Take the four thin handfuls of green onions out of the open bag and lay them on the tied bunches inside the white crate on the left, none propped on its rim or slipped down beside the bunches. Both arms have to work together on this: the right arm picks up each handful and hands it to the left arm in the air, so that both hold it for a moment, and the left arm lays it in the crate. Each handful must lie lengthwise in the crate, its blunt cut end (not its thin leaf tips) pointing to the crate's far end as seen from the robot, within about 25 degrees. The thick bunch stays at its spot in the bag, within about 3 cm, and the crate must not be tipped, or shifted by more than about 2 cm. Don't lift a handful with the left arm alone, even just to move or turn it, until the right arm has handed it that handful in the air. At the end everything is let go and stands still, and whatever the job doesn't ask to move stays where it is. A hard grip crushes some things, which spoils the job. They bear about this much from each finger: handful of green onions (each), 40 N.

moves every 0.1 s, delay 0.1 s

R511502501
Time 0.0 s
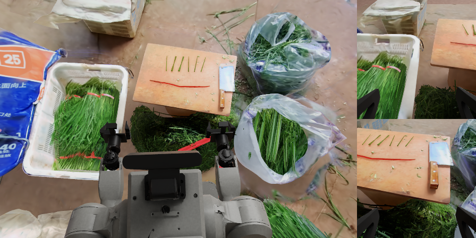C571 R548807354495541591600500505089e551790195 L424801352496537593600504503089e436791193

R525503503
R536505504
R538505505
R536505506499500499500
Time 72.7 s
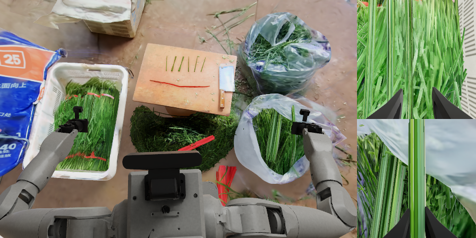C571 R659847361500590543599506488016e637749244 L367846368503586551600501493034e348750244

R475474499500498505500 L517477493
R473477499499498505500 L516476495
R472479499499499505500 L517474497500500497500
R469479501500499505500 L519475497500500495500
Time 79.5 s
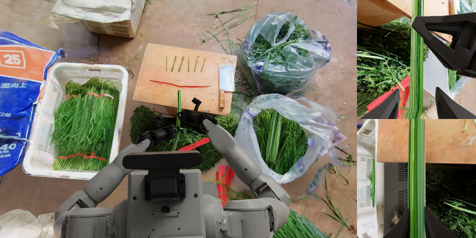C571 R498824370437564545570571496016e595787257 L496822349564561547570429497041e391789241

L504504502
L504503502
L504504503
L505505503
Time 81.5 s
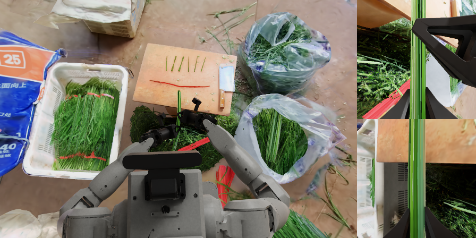C571 R498824370437564545570571496016e595787257 L499825352564561547570429496016e394791244

hold
hold
R500499500500500500529
R500499500500500500529
R500500500500500500518
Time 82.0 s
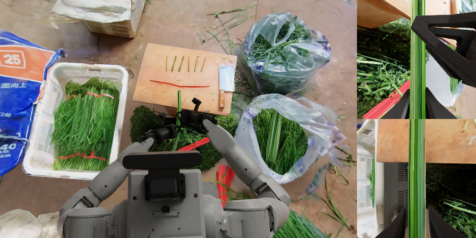C571 R498824370438564545570571496034e595787257 L499825352564561547570429496016e394791244

hold
R508492499
R516484498
R524480498 L491500501
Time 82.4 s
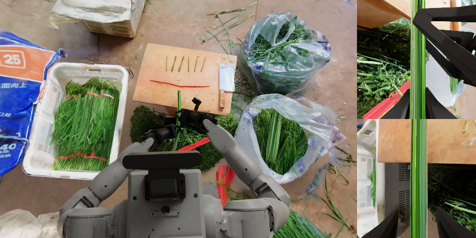C571 R499822370437563545570572497044e596787257 L499825352564561547570429496016e393790244

R532483497 L482500503
R534491494 L471500504500500502500
R533496492 L463500506500500504500
R534498492 L462500504500501506500
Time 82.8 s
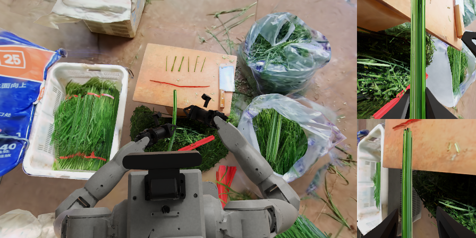C571 R511814371437563546570572497044e604782255 L492825353563562547571430496016e389788243

R534499492 L463500504500501507500
R532499494 L463499504501500508500e482489496
R528500495 L463499505501500508500e483490496
R514501495 L464500503500501507500
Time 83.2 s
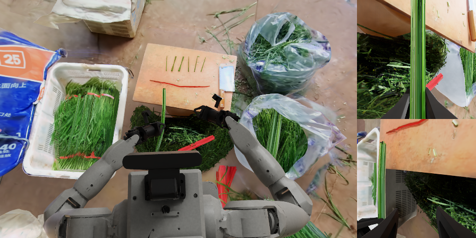C571 R523813371438563546570571497044e612777252 L477825355557567548578437496016e381784243

R504502495 L464501503500501508500
R499501496 L461500505501500508500
R498501497 L462499506501501508500
R498502497 L463499504500501508500
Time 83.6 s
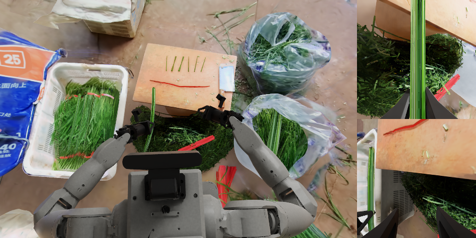C571 R527813370438564546571571497044e615775251 L463825356549573548584446496016e373778242

R498502498e505495503 L463499505500501508500
R499501498e506494503 L462498506501500507500
L462499505501500508500
R504497504 L461499505501501508500
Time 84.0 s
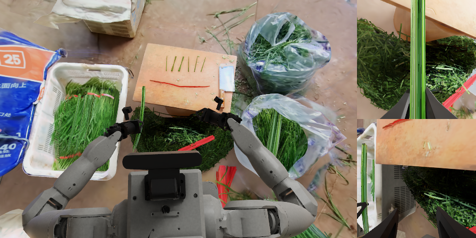C571 R525815368437564544570572496044e615774251 L448825358542577548589454495016e366772242

L462500504500501508500
R499501499 L461500505500500508500
L461500506501500508500
L461502505501501508500
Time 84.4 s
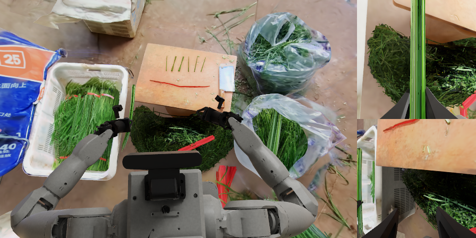C571 R526814369437564545570571496044e615774251 L434824360534580549593464495016e359765242

L461503505500501508500
L461504505500500509500
L462503506501500508500e484479504
L463505506501500508500e485479504
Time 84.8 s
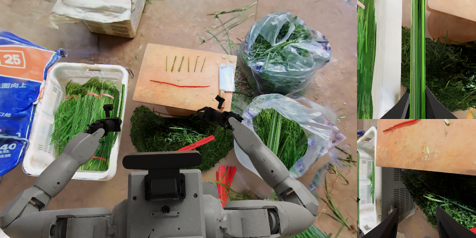C571 R526814369438564545570571496044e616774252 L420826361526584549596474494016e354759242

Re504496503 L460506507501500509500
Re504496503 L461507508501500508500
L464509507501500507500
L465513506501500508500
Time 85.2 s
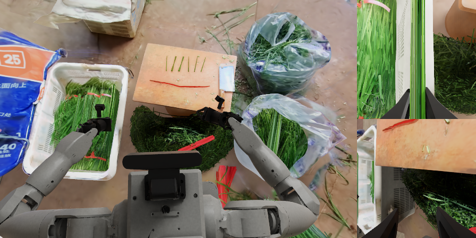C571 R526814369438564545570571496044e617773252 L405829363517586549599485494016e350753242

R498501499 L466515506501500508500
R498501499 L469517506501500507500
L469518506501500507500
L471521506500500506500
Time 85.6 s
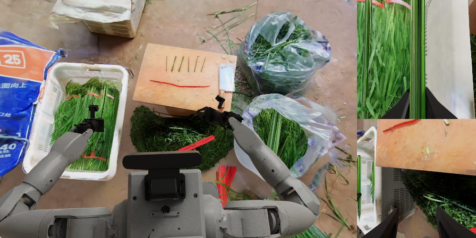C571 R526814369438564545570571496044e617773252 L392836364508586550600495493016e349752243

L473524505500500504500
L476526506
L480528505
L483530504
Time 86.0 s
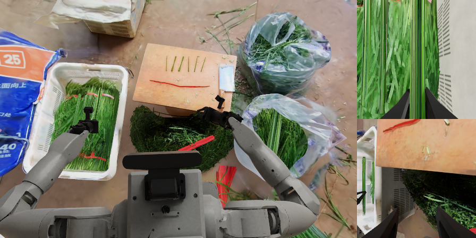C571 R526814369438564545570571496044e617773252 L381846365503587550600500493016e350753244

L485531504
L488532504
L490531504
L495520504
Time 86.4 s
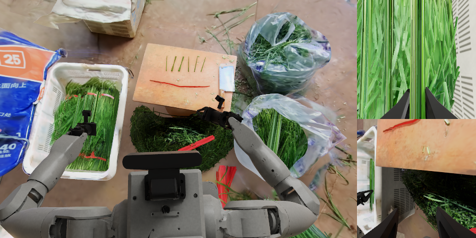C571 R526814369438564545570571496044e617773252 L374859365503587549600500493016e353758246

L498516504
L500516503
L497516503
L499515502
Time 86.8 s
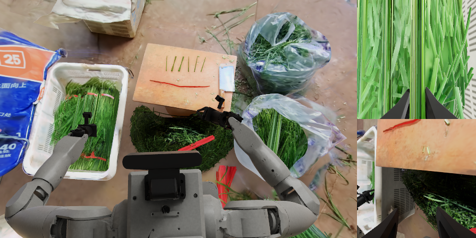C571 R526814369438564545570571496044e617773252 L373867366503587550600500493016e356762248

L502509501
L502506502
L501505502
L500506503
